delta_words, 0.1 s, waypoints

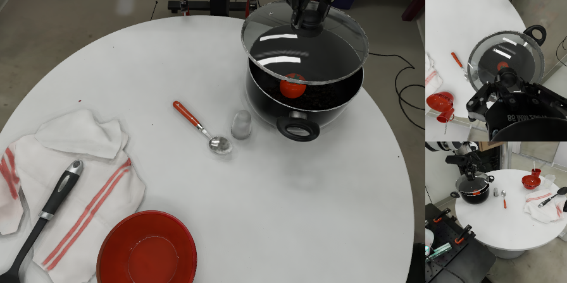R 179 349 432, 1 100 -7, 94 2 34, 46. Camera 549, 0 89 45, 100 0 0

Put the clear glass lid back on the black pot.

R right 16 down 17 near 20 tipnear 2 cw 1 tipright 2 close 40
